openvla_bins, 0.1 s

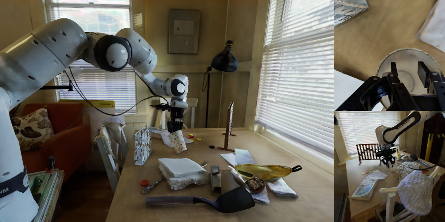R 39 148 927, -13 99 3, 57 5 82, 36. Camera 424, 1 -98 -21

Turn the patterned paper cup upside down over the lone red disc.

123 129 132 128 128 128 105
